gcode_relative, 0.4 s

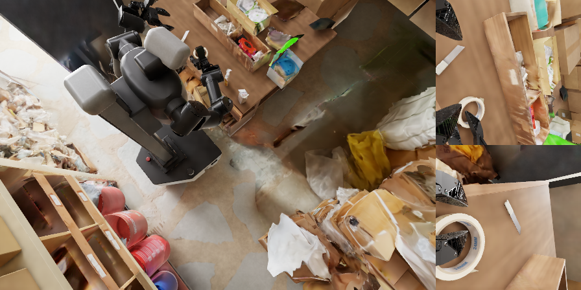R 396 284 815, 22 83 -51, 97 -26 -1, 37. L 374 445 990, 74 -32 -59, -38 -92 1, 92. Camera -106 -552 2208, 15 18 -97, 76 -65 0

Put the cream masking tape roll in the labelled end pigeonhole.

T1 G91 G1 X0.3 Y0.7 Z-1.9 A0.0 B-0.1 C0.1 S0.0
